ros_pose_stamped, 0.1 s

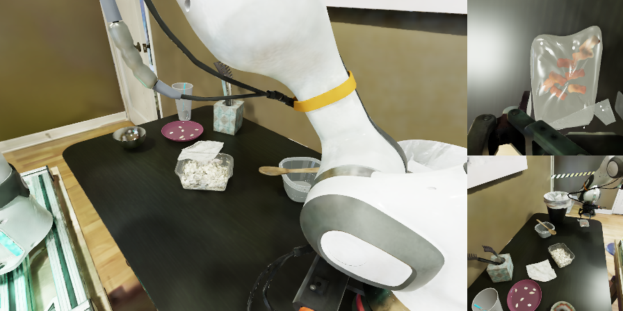R 374 -537 72, 0 0 -100, 98 20 0, 88. Camera 137 -496 519, 56 61 -56, 76 -65 5
pose: {position: {x: 0.3742, y: -0.5370, z: 0.0721}, orientation: {x: -0.632, y: -0.775, z: 0.002, w: 0.000}}
gripper: {position: 0.0876}

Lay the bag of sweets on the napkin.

pose: {position: {x: 0.3746, y: -0.5396, z: 0.0614}, orientation: {x: -0.630, y: -0.777, z: 0.004, w: -0.004}}
gripper: {position: 0.0873}
